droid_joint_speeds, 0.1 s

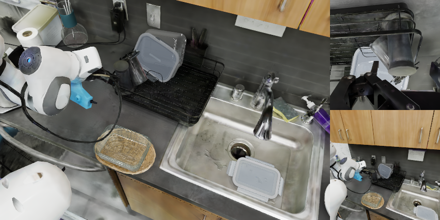R joints 63 31 -32 -144 39 205 10, 552 152 329, 65 -12 -75, 19 98 1, 78. Camera 28 -276 1016, 54 22 -82, 37 -93 0

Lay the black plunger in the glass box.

[-0.04, -0.01, 0.02, -0.02, -0.05, 0.02, 0.04, 0.12]
